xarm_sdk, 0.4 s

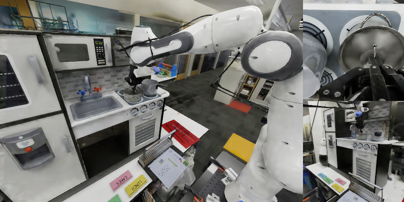R 687 149 603, 25 -2 -97, 3 100 -1, 3. Camera 79 524 907, 66 -58 -48, -63 -77 6
arm.set_servo_cartesian([687.3, 149.3, 603.1, -179.5, 14.7, 178.3])
arm.set_gripper_position(31)

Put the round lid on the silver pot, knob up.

arm.set_servo_cartesian([692.9, 151.3, 597.5, -179.7, 15.8, 178.3])
arm.set_gripper_position(0)
